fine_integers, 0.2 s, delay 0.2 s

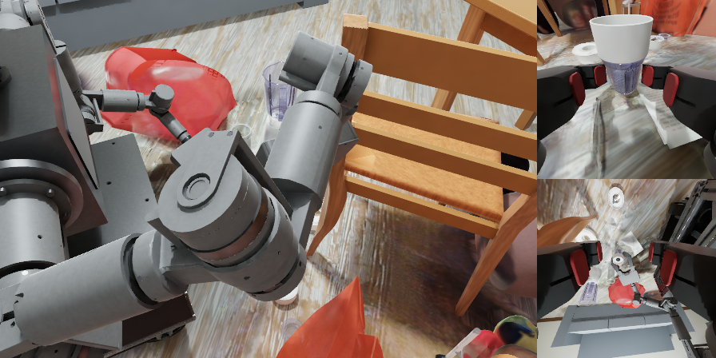R 435 -143 450, -9 38 -92, -100 -2 9, 106. L 456 148 71, 38 -81 -45, -92 -39 -6, 54. Camera 190 -667 1179, 27 60 -76, 91 -41 0
43520,-14295,44962,-20478,20370,5017,10600,45632,14802,7075,18937,-12997,12238,5353

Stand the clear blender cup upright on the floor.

43393,-14485,44667,-20511,20418,5019,10564,45763,14849,6886,18845,-13031,12282,4318
